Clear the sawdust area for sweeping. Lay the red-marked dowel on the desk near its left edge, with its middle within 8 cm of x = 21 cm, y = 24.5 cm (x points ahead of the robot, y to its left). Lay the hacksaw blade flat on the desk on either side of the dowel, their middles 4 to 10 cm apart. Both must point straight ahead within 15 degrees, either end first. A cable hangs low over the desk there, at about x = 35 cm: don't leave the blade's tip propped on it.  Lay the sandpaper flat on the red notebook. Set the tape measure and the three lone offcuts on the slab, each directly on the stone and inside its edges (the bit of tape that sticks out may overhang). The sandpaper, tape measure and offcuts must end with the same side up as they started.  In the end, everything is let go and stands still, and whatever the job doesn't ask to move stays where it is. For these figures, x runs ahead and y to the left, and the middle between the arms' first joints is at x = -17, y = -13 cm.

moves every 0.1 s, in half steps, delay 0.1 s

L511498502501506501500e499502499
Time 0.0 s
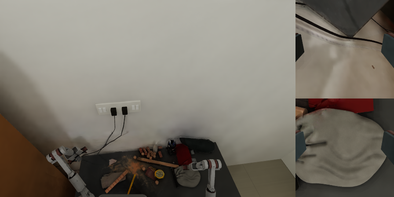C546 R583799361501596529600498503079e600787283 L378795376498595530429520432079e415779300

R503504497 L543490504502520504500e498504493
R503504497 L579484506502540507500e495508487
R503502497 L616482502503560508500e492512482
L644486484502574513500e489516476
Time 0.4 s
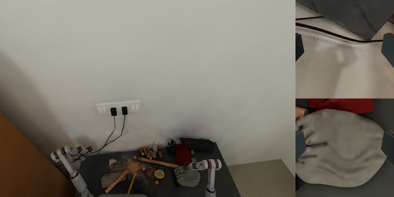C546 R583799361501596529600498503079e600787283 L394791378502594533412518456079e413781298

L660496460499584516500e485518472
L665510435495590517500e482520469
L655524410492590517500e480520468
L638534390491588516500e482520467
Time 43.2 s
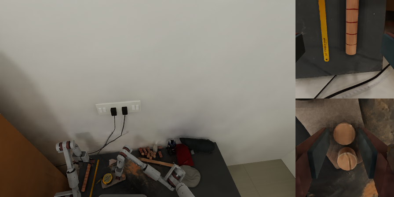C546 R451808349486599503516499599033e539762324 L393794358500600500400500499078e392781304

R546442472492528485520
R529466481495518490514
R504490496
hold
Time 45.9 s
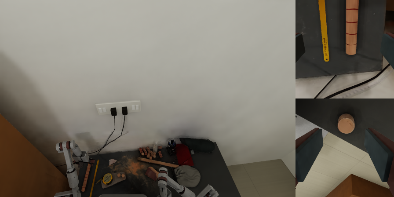C546 R535809297515597482576501565037e591783304 L393794358500600500400500499078e392781304

R508528497507500504500
R507520498
R503520500506500505500
R500526500509500508500
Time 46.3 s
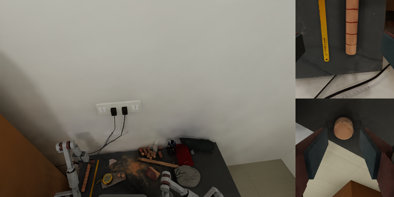C546 R535814297511598486576501565036e598783300 L393794358500600500400500499078e392781304

R504526498509500505500
R503518497
R501510499
R500504500500500500476
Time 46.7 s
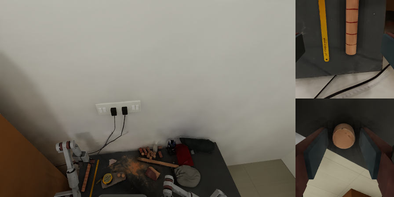C546 R536818296508599490576500565036e602783298 L393794358500600500400500499078e392781304

R501502499500500500476
R501500499500500500485
R500500500500500500491
R500500500500500500491
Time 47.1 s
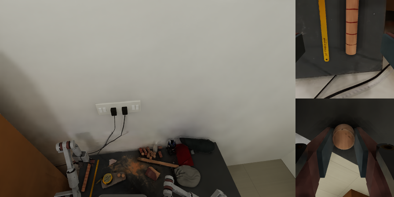C546 R536818296508599490576500565023e601783299 L393794358500600500400500499078e392781304

R500500500500500500491
R499484501
R496466504496500499490
R474460519499494501490
R456462533503488503490e435498540
R449462537504486504490e432492543
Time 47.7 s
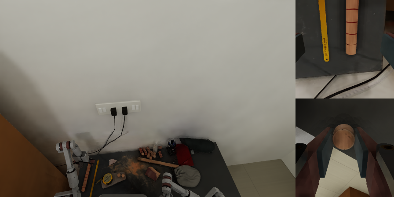C546 R532811299509599490572500569023e594782303 L393794358500600500400500499078e392781304

R447462536504486504490
R470478521503492503490
R490494507
hold
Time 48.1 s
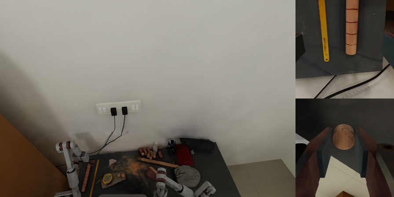C546 R525806304507599493568500573023e585781310 L393794358500600500400500499078e392781304

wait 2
R493500502500498500490e494498503
R476500514497492503490e485496510
R453500527496484507490e472490521
R432500538497480509490e460484531
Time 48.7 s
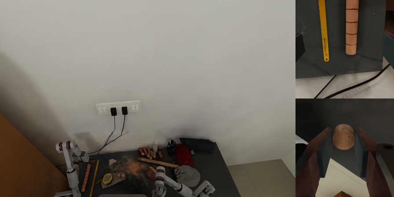C546 R520806307505599491564503577023e582779312 L393794358500600500400500499078e392781304

R412498547496474510490e448478539
R396496556496468513490e438474543
R386494563498464514490e432468546
R379494565499462513490e427460546
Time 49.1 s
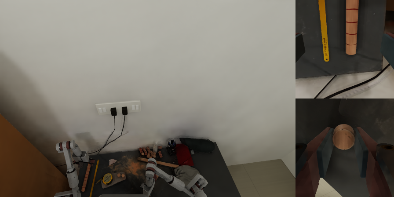C546 R499806318498599489543511590023e571774320 L393794358500600500400500499078e392781304

R375492567500462514490e422456545
R375492567502460513490e421452541
R381492566505460510490e421448538
R385494565507460510490e423446532
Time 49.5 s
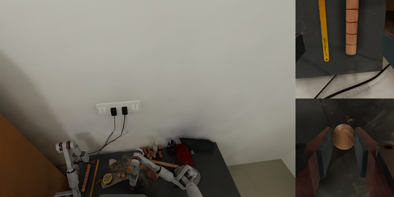C546 R473805332492599489512512599023e555765328 L393794358500600500400500499078e392781304

R392494560509462508490e429446527
R404494556510466507490e434448521
R417496551510468507490e442454515
R431496545509472505490e449460510
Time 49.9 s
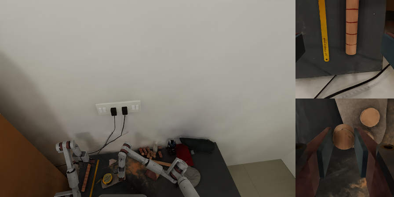C546 R452804344488599494484505599023e542755333 L393794358500600500400500499078e392781304

R446496534509478503490e458464507
R461498524507486501490e469472504
R478498515503492500490e482484502
R492498506e492494500
